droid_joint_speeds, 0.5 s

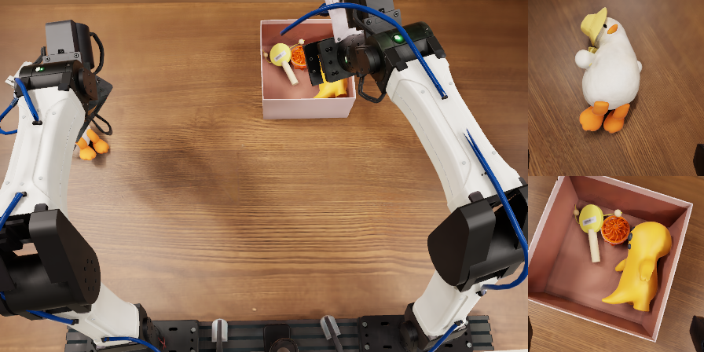R joints 16 110 103 -49 -1 -2, 476 -107 217, 52 17 -84, 31 -95 0, 94. L joints 7 103 86 -54 -25 -53, 392 368 168, 23 44 -87, 90 -44 1, 95. Camera 39 30 893, 30 -1 -95, -3 -100 0

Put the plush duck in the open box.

[-0.01, -0.01, -0.01, 0.01, -0.02, -0.01, 0.00, 0.15, 0.18, -0.09, 0.34, 0.05, 0.16, 0.00]
